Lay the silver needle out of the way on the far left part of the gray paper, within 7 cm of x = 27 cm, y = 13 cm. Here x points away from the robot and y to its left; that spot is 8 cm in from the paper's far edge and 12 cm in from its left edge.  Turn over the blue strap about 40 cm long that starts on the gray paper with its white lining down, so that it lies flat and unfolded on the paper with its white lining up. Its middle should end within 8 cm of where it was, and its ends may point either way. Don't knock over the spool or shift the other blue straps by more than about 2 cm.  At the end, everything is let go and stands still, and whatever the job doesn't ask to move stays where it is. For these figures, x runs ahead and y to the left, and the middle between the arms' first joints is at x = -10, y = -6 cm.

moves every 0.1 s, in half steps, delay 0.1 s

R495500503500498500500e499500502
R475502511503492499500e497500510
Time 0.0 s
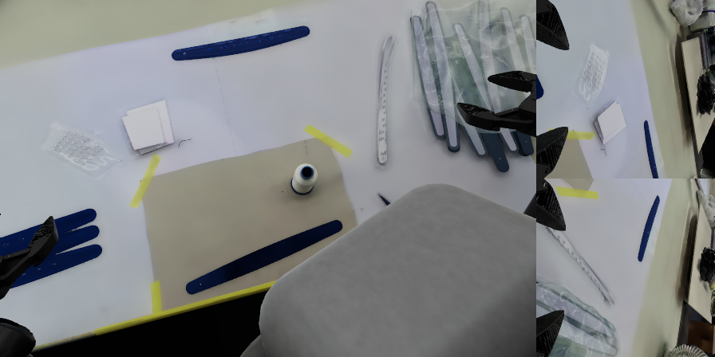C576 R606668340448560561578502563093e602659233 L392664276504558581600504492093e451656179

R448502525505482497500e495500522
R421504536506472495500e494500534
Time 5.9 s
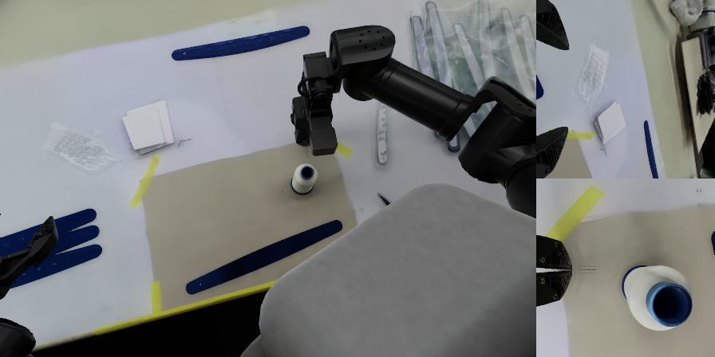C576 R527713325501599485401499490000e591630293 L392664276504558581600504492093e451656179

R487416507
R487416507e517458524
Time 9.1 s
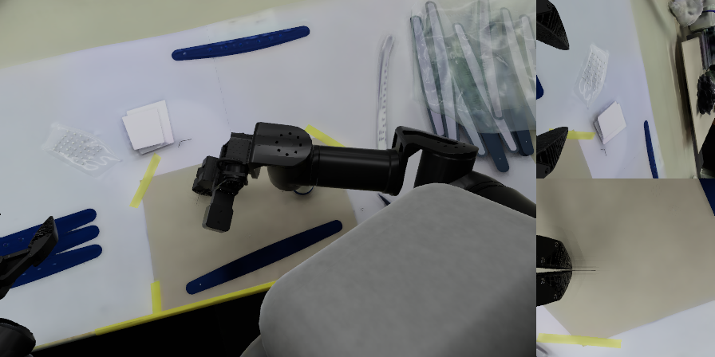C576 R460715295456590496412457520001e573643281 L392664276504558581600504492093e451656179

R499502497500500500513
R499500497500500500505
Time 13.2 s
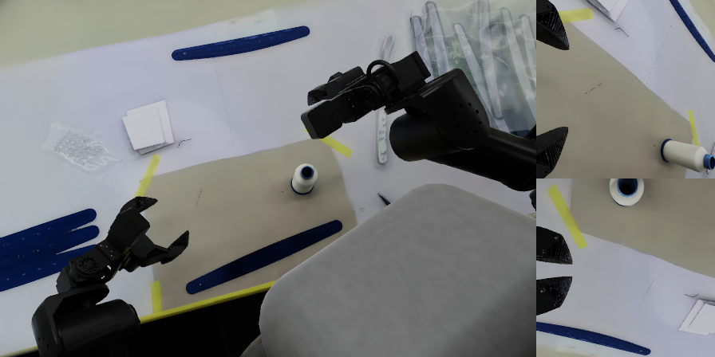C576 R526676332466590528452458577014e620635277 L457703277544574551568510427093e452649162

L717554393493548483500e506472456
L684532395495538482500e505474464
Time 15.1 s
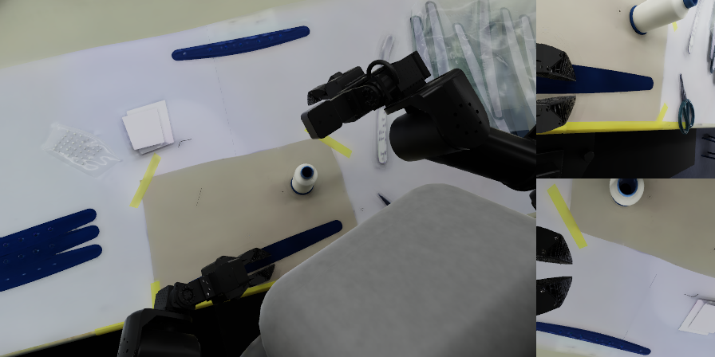C576 R526676332466590528452458577014e620635277 L505713253569567529538500408018e453642153

L500506500
L500508500
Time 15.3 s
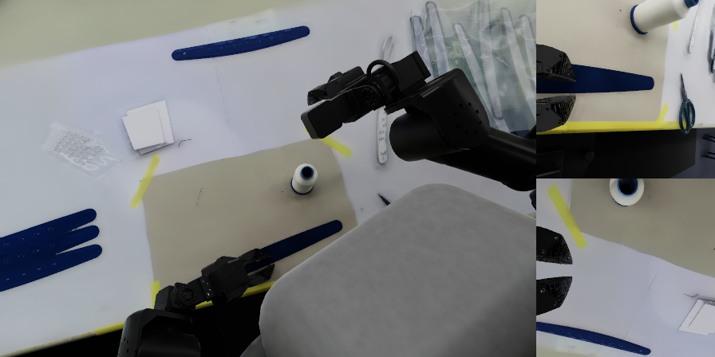C576 R526676332466590528452458577014e620635277 L504714253568567529539500408017e453642153

L501508503
L501510503
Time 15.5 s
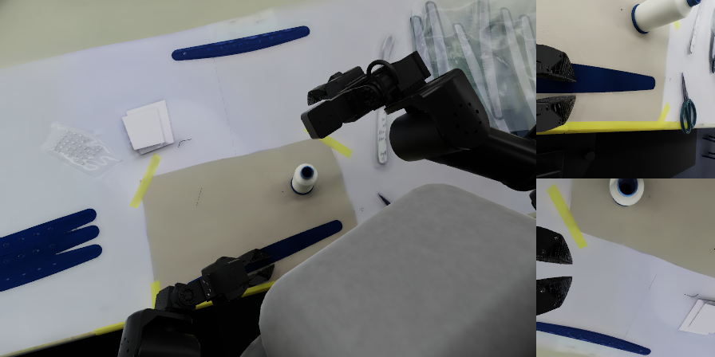C576 R526676332466590528452458577014e620635277 L504715253568567529538500408017e453642153

L501510503
L500510500
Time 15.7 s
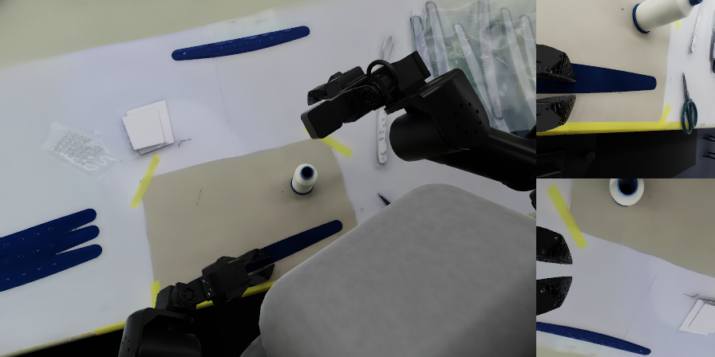C576 R526676332466590528452458577014e620635277 L505715253568567529538501408017e453643153

L500500500
hold
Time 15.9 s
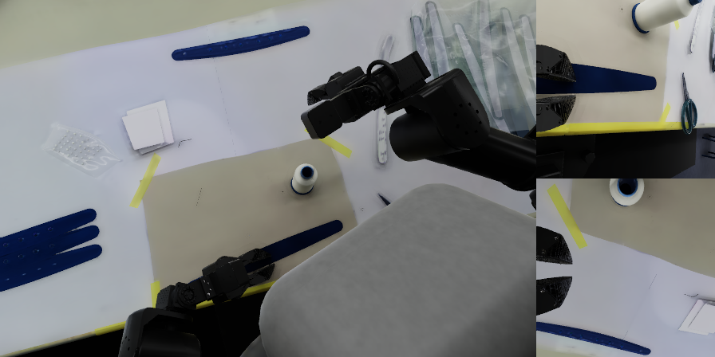C576 R526676332466590528452458577014e620635277 L505716253569567529538501408016e453643153

hold
hold
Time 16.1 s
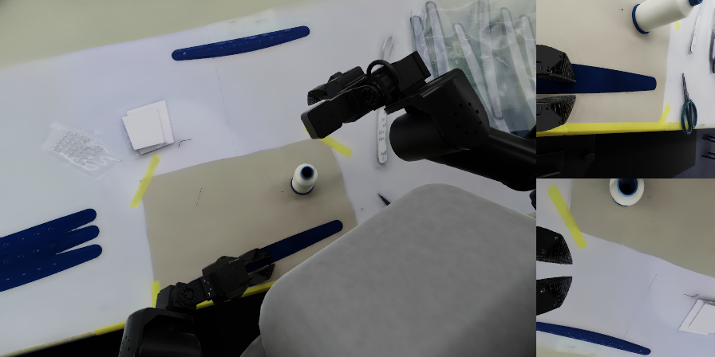C576 R526676332466590528452458577014e620635277 L505715253569567529538501408016e453643153

L500502500500500500484
L500504500500500500484
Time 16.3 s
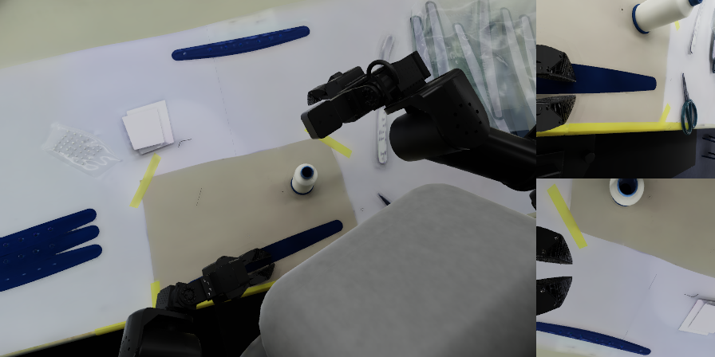C576 R526676332466590528452458577014e620635277 L505715253569567529538501408014e453643153

L500504500500500500490
L498504499500500500492
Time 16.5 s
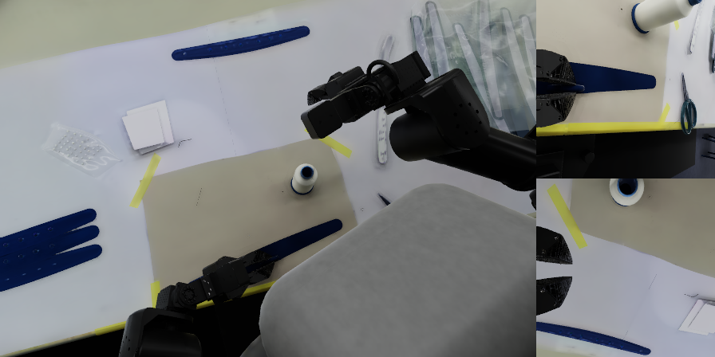C576 R526676332466590528452458577014e620635277 L505715253569567529538501408009e453643153

L498502499500500500492
L500502500500500500492
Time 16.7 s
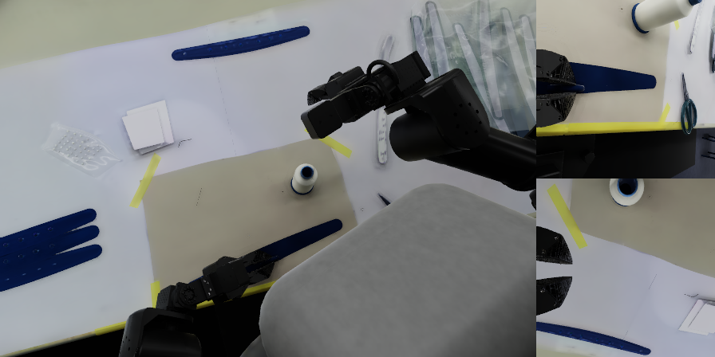C576 R526676332466590528452458577014e620635277 L505716253569567529538501408009e453643153

hold
L497488501489500496492
L497472501478500491492
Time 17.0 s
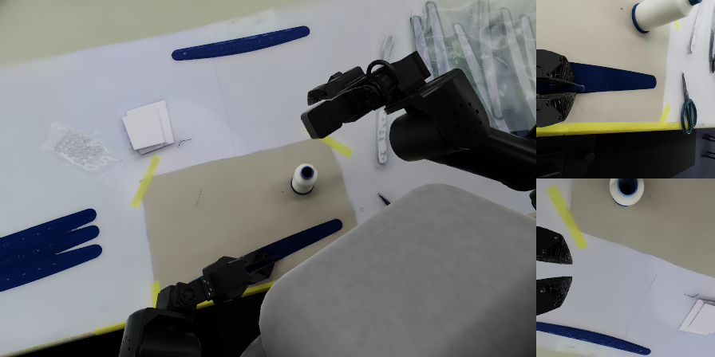C576 R526676332466590528452458577014e620635277 L505715253569567528538499408009e453643154

L498458512473500487492
L498450520471500485492
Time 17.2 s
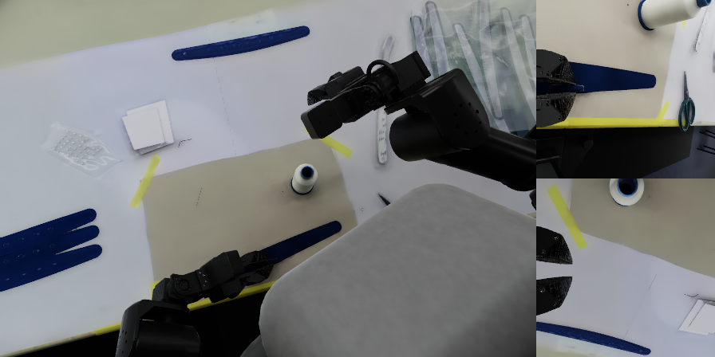C576 R526676332466590528452458577014e620635277 L504713252571567520538487408009e453645156

L497462529471500485492
L495478530471500487492
